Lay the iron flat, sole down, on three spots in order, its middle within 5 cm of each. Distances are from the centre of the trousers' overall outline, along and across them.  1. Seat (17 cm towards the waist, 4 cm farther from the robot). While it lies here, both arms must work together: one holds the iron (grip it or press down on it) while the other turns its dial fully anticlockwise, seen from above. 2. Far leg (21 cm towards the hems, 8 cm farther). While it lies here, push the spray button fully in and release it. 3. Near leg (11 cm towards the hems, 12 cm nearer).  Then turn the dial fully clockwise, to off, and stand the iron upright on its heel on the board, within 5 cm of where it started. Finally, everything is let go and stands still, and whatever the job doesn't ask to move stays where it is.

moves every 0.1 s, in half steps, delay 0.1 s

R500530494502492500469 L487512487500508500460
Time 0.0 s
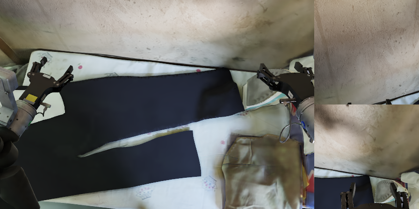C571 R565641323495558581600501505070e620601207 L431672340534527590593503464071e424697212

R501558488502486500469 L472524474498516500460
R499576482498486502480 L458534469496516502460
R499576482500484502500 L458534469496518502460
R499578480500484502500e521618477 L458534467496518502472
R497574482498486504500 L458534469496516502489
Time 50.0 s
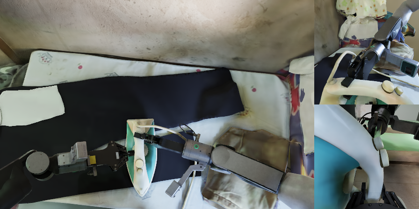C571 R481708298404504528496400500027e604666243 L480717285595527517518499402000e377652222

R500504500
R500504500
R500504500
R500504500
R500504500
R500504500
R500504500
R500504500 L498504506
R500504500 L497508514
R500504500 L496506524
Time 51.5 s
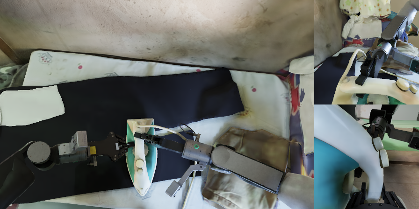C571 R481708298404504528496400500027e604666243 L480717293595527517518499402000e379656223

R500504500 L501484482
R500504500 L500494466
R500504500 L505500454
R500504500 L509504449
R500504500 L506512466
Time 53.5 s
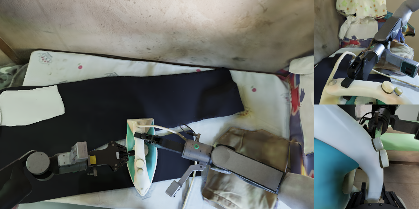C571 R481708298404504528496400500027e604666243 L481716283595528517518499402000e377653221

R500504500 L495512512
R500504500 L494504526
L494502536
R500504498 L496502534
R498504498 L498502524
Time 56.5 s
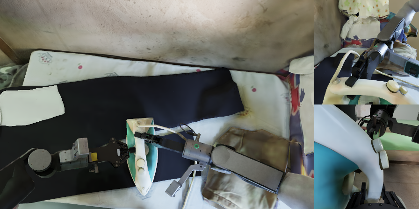C571 R481708298404504528496400500028e604666243 L481717289595527518519498402000e378656221

R500504498 L494506534
R500504498 L495498520
R500504498 L498488504
R498504498 L501486482
R498504498 L502492466
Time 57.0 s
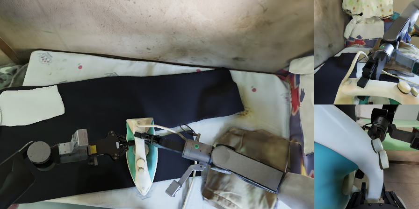C571 R481708298404504528496400500028e604666243 L480715292594527519520498402000e379657222

R500504498 L507502453
R500504498 L511506451
R500504498 L506514468
R498504498 L501520486
R498504498 L497514510e509524489
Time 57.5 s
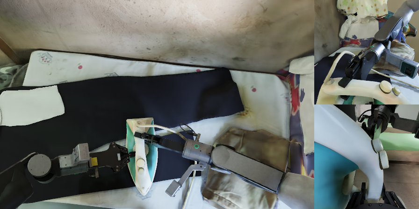C571 R481708298404504528496400500028e604666243 L482717284594527518520499402000e377654220

R500504498 L493506522e510524493
R500504498 L492506531
R500504498 L492506535
R500504498 L492506535
R500504498 L492508535
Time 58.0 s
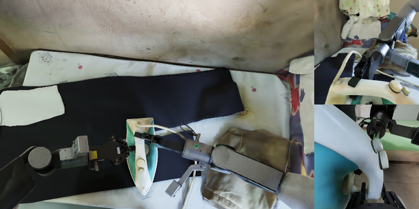C571 R481708298404504528496400500028e604666243 L481717291595527518519498402000e379658220

R500504498 L495498518
R500504498 L500488502
R500504498 L503486482
R500504498 L502494466
R500504498 L507500453
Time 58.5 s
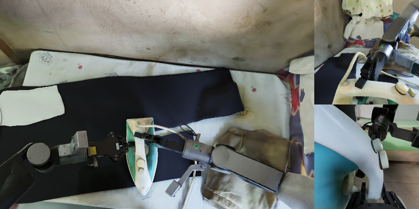C571 R481708298404504528496400500028e604666243 L481715290594527519520498402000e379657220

R500504498 L511504451
R500504498 L506512470
R500504498 L499522486
R500504498 L495514510
R500504498 L493508522
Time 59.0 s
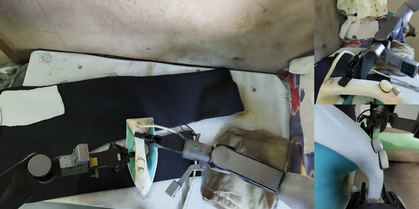C571 R481708298404504528496400500028e604666243 L482717285595526518519499402000e378655219

R500504498 L492508531
R500504498 L494506532
R500504498 L495506520
R500504498 L495508518
R500504498 L495508516
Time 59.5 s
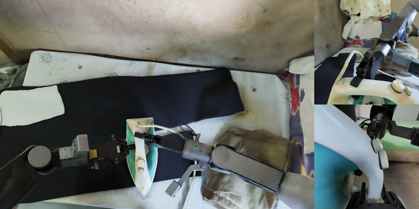C571 R481708298404504528496400500028e604666243 L481717290595527518519498402000e379659220

R500504498 L495508518
R500504498 L497508514
R500504498 L498498504
R500504498 L502484498
R500504498 L502486496
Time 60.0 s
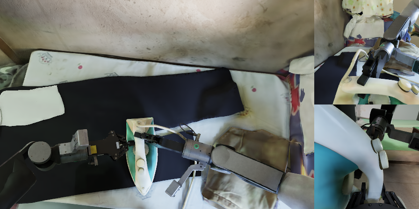C571 R481708298404504528496400500028e604666243 L480716293594527518520498402000e380660221

R500504498 L500494498
R500504498
R500504498
R500504498
R500504498
R500504498
R500504498
R500504498 L501500484
R500504498 L500498468
R500504498 L505502456
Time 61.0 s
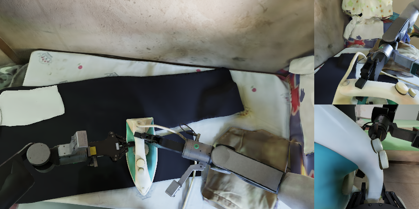C571 R481708298404504528496400500028e604666243 L480715290594527519520498402000e379657220

R500504498 L511506451
R500504498 L508514467
R500504498 L501522486
R500504498 L495514510
R500504498 L494508524
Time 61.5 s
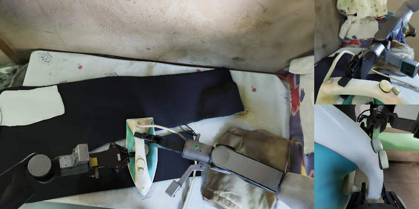C571 R481708298404504528496400500028e604666243 L482717284595526518519498402000e378655219

R500504498 L492508533
R500504498 L492508533
R500504498 L495506520
R500504498 L495508518
R500504498 L495508518
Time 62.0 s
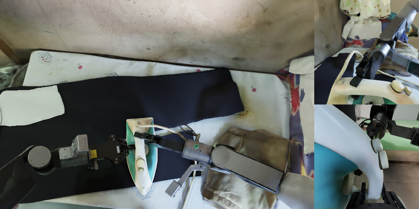C571 R481708298404504528496400500028e604666243 L481717290595527518519498402000e379658220

R500504498 L495508518
R500504498 L497506514
R500504498 L500496504
R500504498 L502484498
R500504498 L502488498
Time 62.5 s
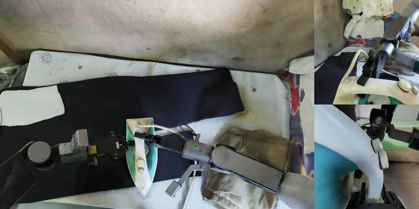C571 R481708298404504528496400500028e604666243 L480716293594527518520498402000e380659221

R500504498
R500504498
R500504498
R500504498
R500504498
R500504498
R500504498
R500504498 L471490492
R500504498 L445480486
R500504498 L445486486
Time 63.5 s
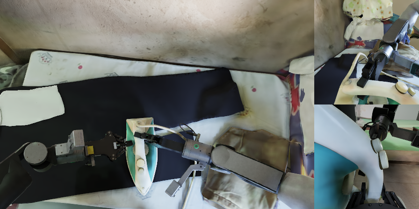C571 R481708298404504528496400500028e604666243 L475713292595526519520498402000e377653221

R500504498 L449480485
R500504498 L443470484
R500504498 L443470484
R500470498 L435460480
R500434498 L422446479
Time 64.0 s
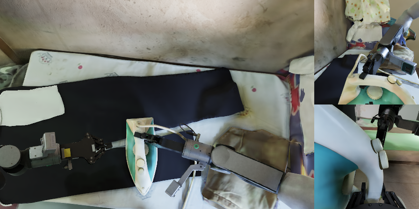C571 R481708298404506529494400501028e605665242 L461703289595525520521498402000e374632226

R509414515502512502490 L449474481498502506500
R515398539507526508490 L481502485498502506500
R508418532509518509490 L500504494
R508434530509520507490
R517438543506534506490
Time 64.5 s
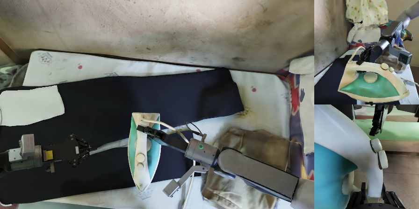C571 R484698302410509543492400504028e610661238 L455700287594527519520499402000e375616234

R521428549507538508490
R519428541507536508490
R523430543507538508490
R525430542505538510490
R531434538503536512490
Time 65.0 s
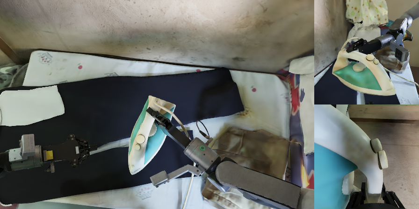C571 R493689314432510573494400507028e610663235 L455700287594527519520499402000e375616234

R534436534503534516490
R544444531503534518490e491524487
R550448529501534520490
R558454524499532522490
R564456522500532524490
